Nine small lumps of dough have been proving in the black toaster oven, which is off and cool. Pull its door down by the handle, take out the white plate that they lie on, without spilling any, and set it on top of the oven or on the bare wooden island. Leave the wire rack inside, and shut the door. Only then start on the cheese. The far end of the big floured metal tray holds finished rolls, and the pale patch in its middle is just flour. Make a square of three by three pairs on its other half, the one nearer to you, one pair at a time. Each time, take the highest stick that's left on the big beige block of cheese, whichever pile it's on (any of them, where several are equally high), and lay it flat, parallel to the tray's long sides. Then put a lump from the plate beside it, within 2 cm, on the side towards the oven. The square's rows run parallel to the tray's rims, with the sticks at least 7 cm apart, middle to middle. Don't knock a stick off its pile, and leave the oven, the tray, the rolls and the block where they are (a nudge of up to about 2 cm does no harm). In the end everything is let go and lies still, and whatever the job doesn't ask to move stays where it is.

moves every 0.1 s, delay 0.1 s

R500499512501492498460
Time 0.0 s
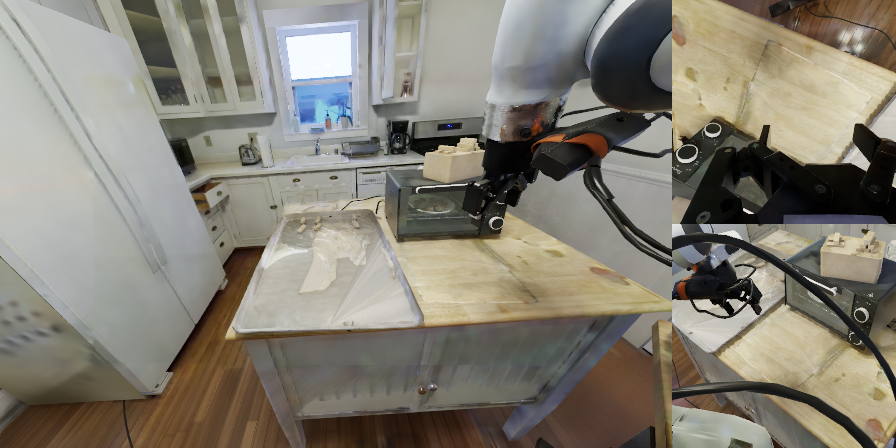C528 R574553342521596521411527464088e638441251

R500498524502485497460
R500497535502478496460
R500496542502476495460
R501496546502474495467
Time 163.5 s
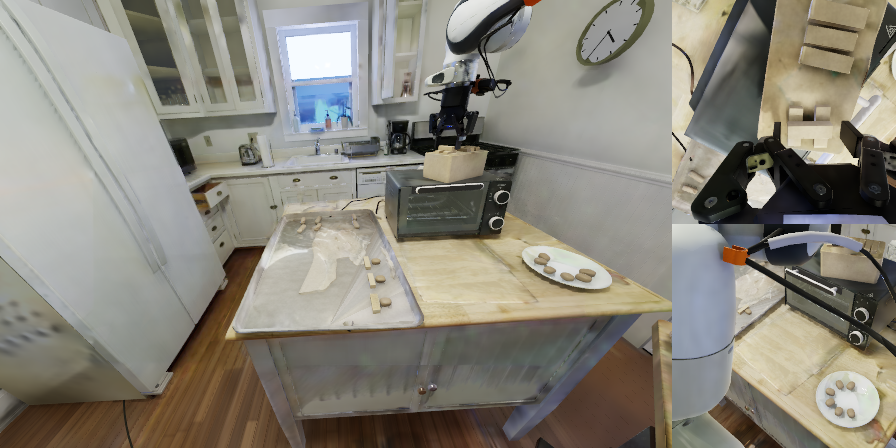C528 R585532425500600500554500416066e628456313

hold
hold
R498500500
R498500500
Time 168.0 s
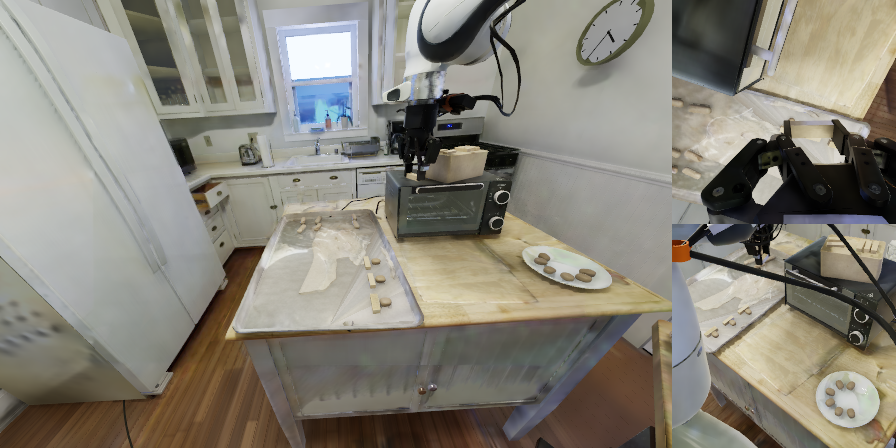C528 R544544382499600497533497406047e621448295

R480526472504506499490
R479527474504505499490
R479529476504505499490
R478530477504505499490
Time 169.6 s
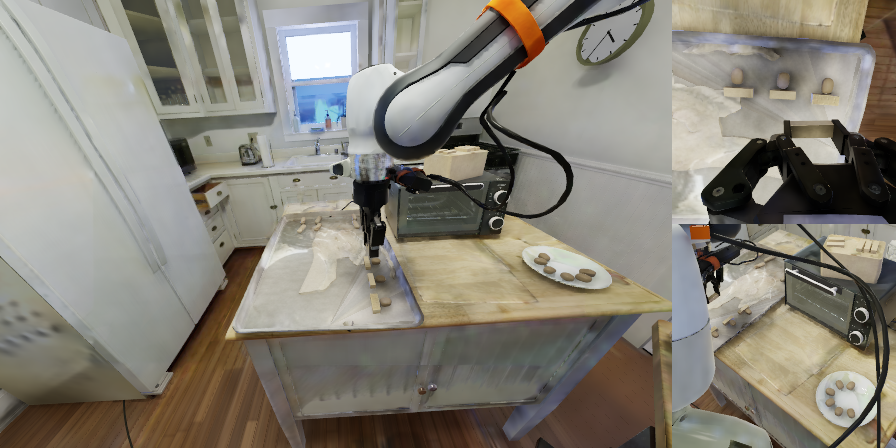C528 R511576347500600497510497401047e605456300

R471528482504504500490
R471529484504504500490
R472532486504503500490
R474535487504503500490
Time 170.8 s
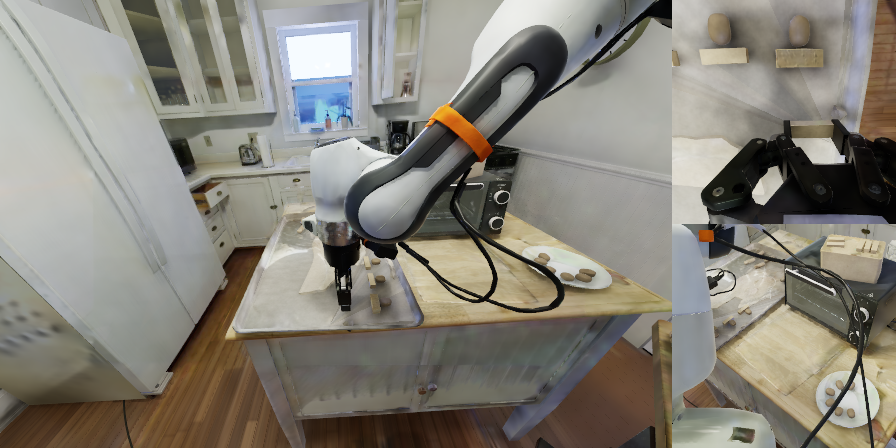C528 R496599333501600496501496400047e591469306

R499513506505498500490
R498512506505498500490
R498512505505498501490
R498511505504497501490
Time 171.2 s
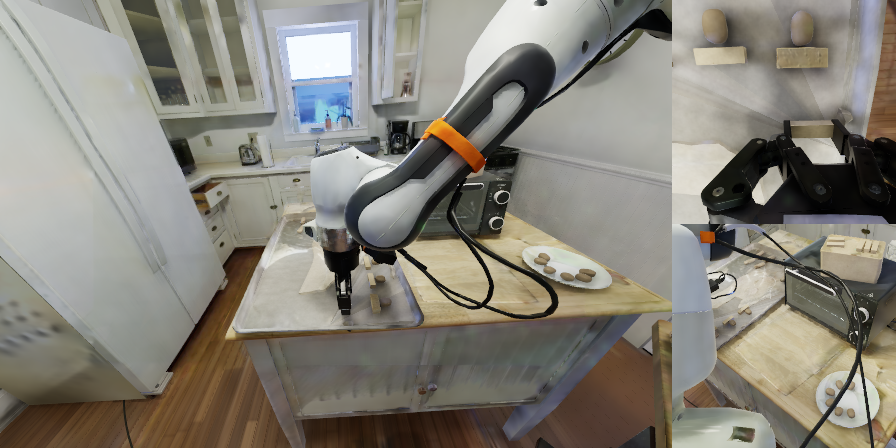C528 R496602333501600496501496400047e590471306

R499509506504497501490
R500506506504497501490
R500503506505497501490
R500501506505497500490
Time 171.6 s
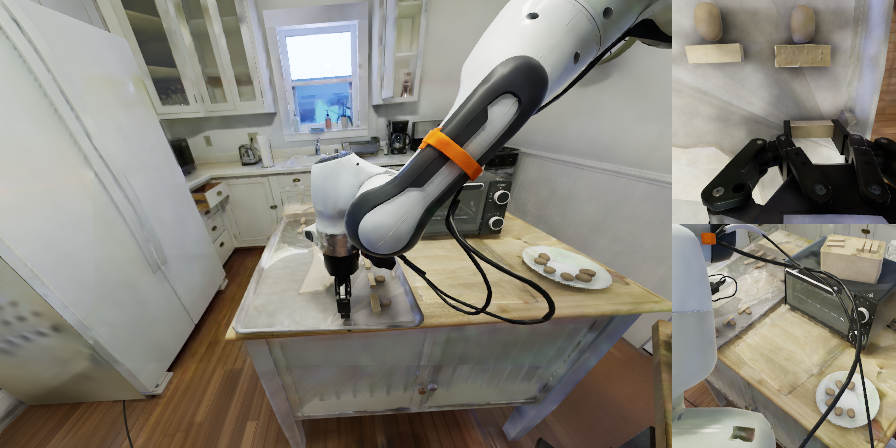C528 R495605333501600496501496400047e589472307

R500501506505498500490
R501501506504498500490
R501501504503498500490
R501500503
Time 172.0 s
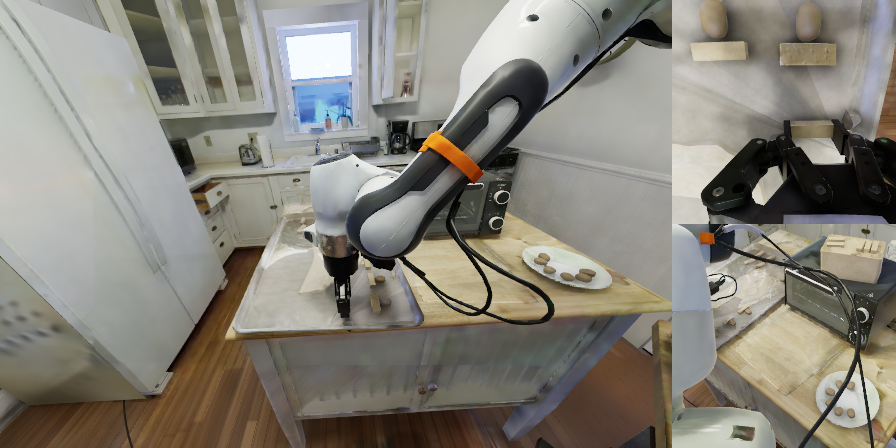C528 R495605334501600499502499400047e588472307

hold
hold
hold
hold
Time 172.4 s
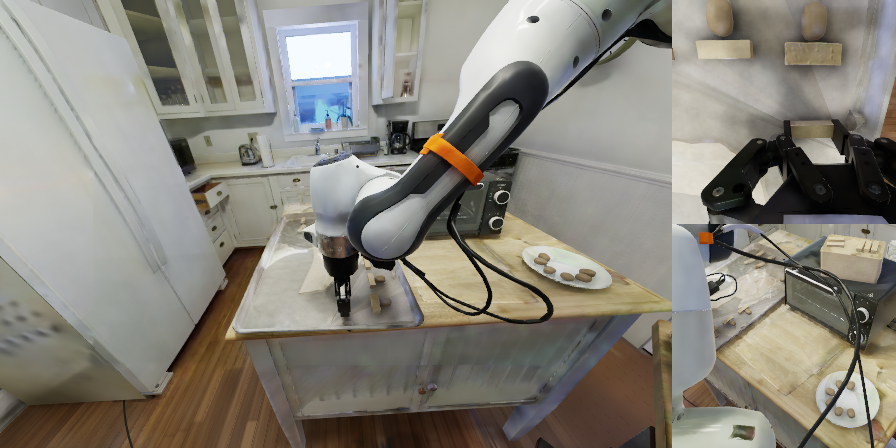C528 R495605335501600500503500400047e588472306

R501499499
R501499499
R501499499
R501499499
R501499499
R501499499500500500514
R501499499500500500512
R501499499500500500512
R501499499500500500507
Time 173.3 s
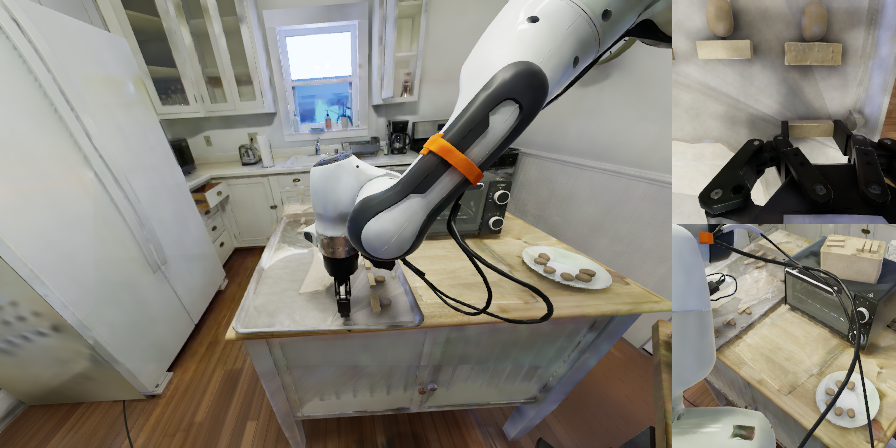C528 R495605335501600500503500400055e588472306

R501499499
hold
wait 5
R503479500
R505458500
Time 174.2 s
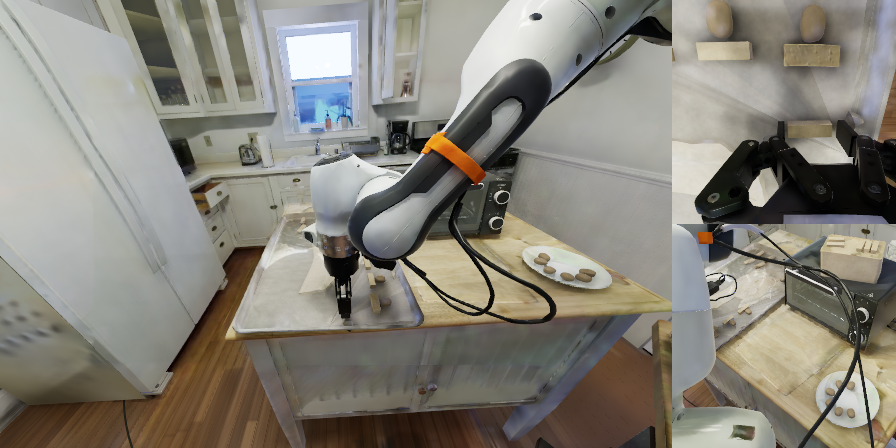C528 R495604335500600500503500400059e589470305

R518452501500502500500
R533454500499503499500
R543465500498503499500
R551480499497505499500
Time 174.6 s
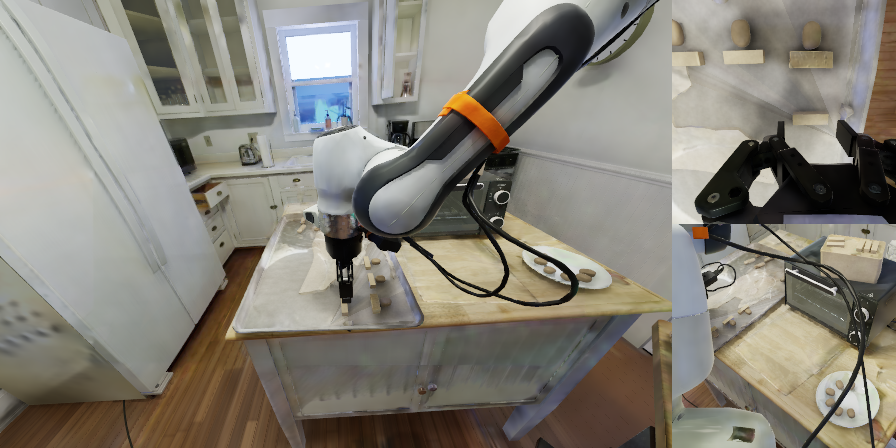C528 R499592337499600503501503400059e595464302

R554490499496506499500
R552496498497507500500
R551498499497507501500
R550498499497508501500
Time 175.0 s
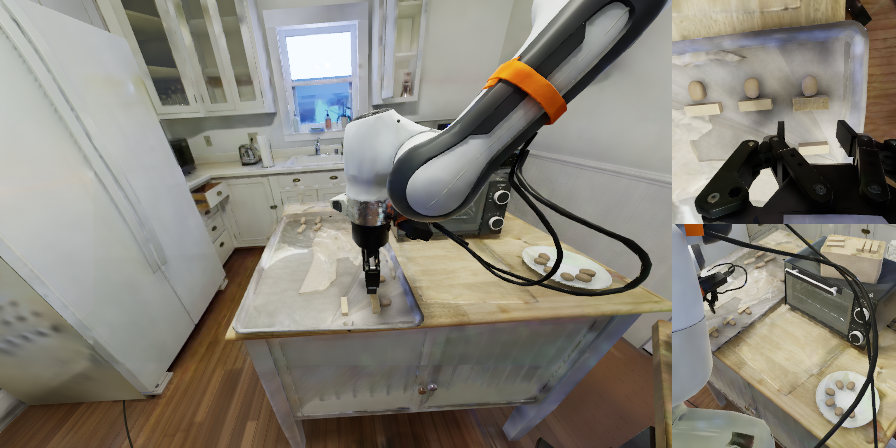C528 R515590338501600502493502400059e603456299

R548497499498508501500
R548496500498508502500
R548496501498508502500
R547495501498508502500
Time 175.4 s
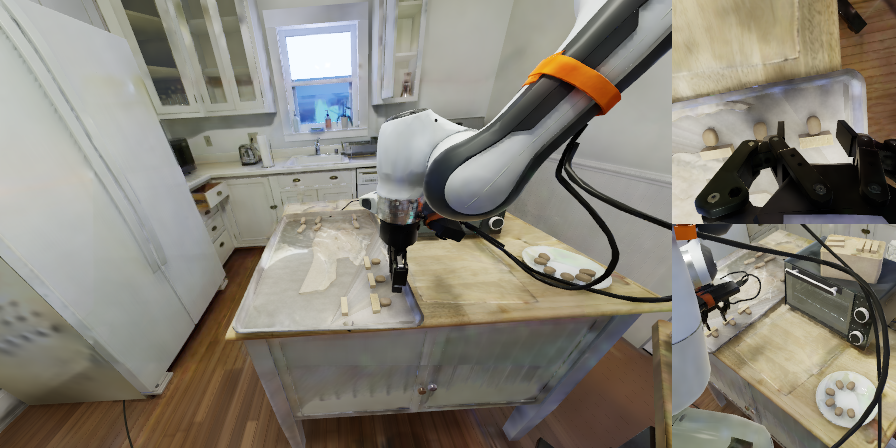C528 R528591339502600501485502401059e609452295

R547495503499508502500
R547495503499508502500
R546495503499507502500
R546495504499507501500
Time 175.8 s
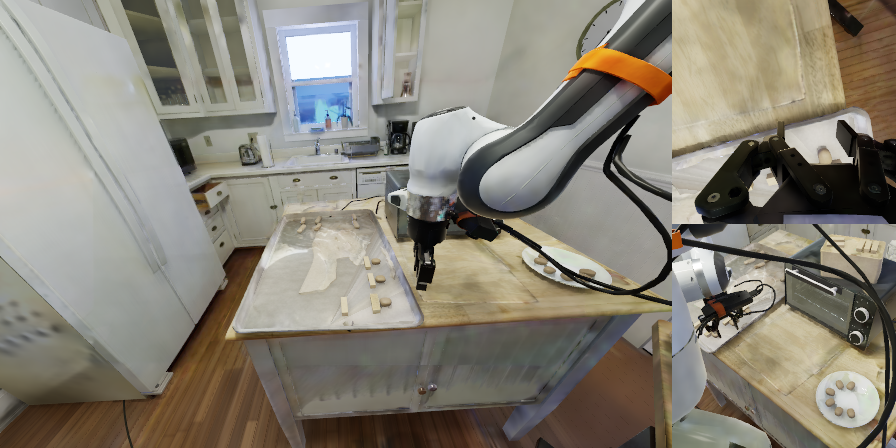C528 R544591340502600500473501404059e616447290

R546495505500507501500
R544496505500507502500
R545496505500507502500
R545496505499507502500
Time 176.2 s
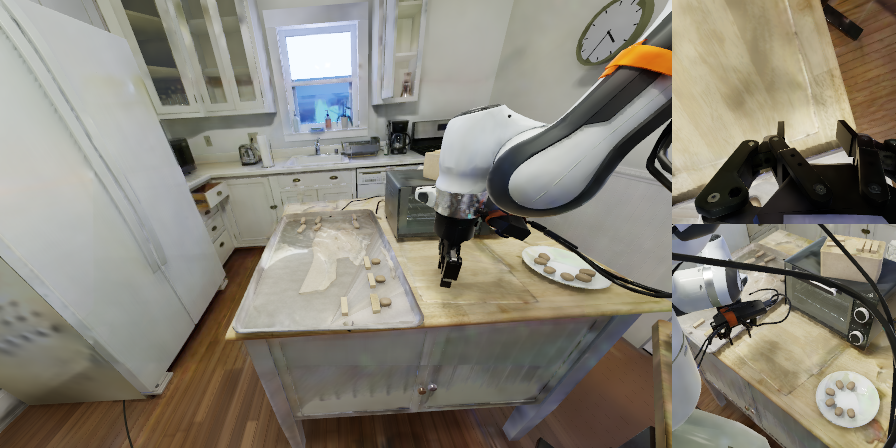C528 R559591341502600500464501407059e621445285

R544496506500507502500
R544496506500507502500
R544496506500507502500
R543496506500507502500
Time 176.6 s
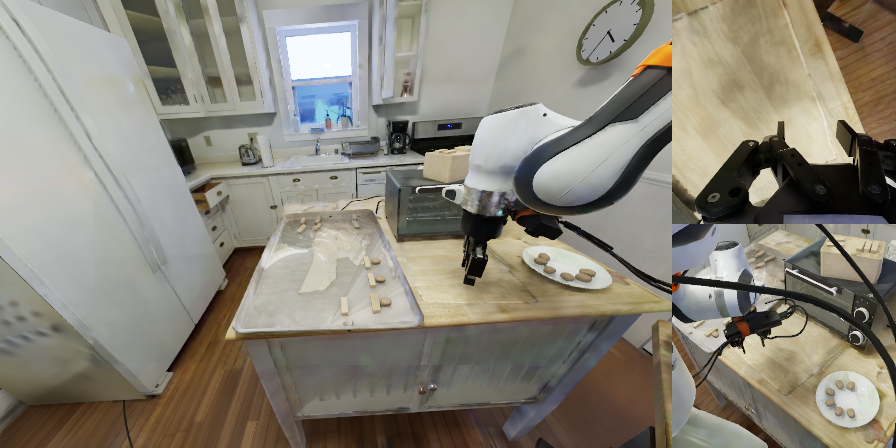C528 R574592342502600500455501410059e625443280

R543496507500507502500
R543496508500507502500
R543496508500506502500
R543497509500506502500
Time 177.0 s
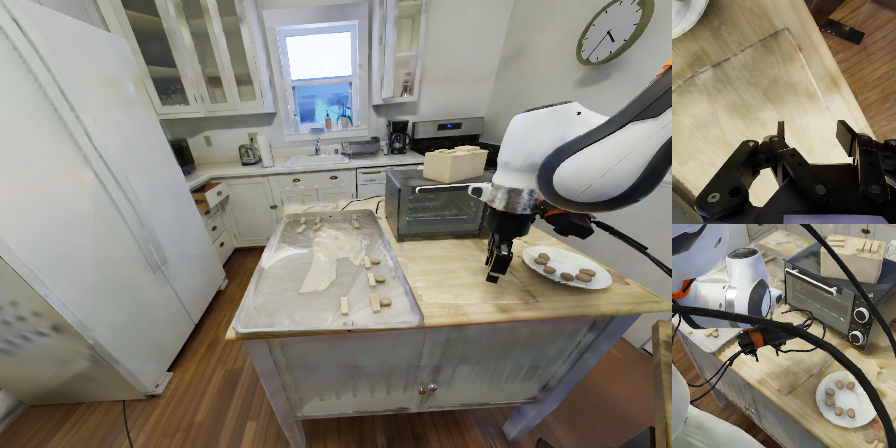C528 R588592344502600500447501415059e628441277

R544497509500507502500
R543497509501507502500
R543497509501507502500
R543498509501507502500
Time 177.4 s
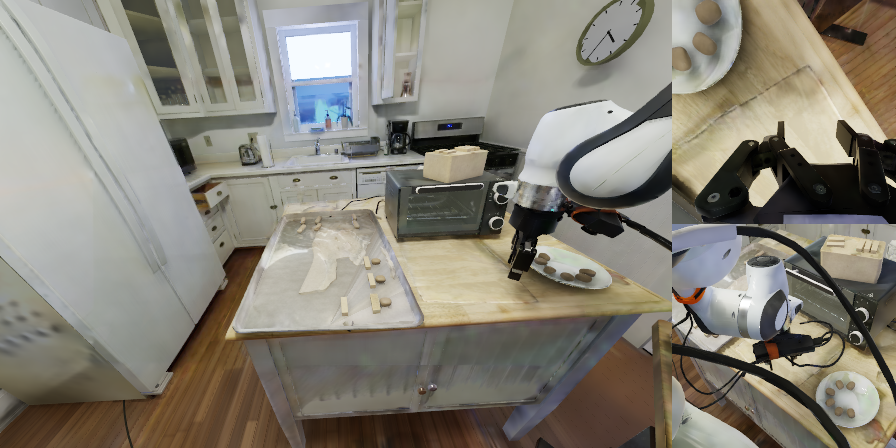C528 R602592345502600500439501420059e632441274

R543498510500506502500
R544498510500506501500
R545498511501507501500
R545498512501507501500
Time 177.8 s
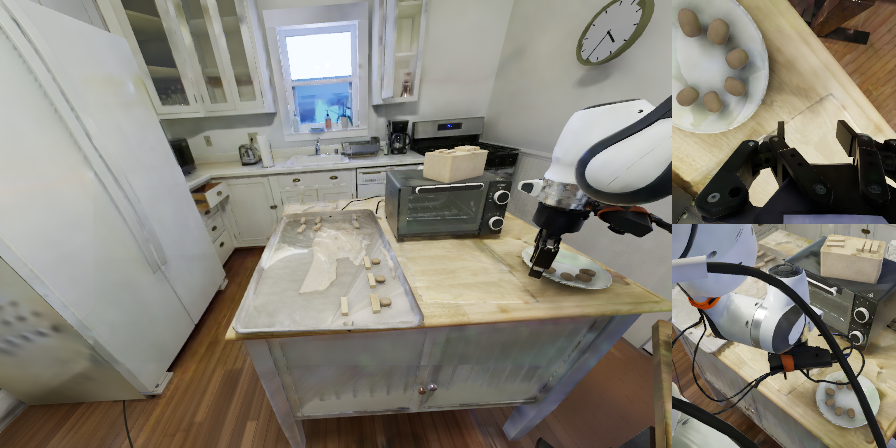C528 R614593346501600499433500426059e634440273

R547498512501506501500
R549499512501506500500
R548499512501505500500
R549499512501505500500
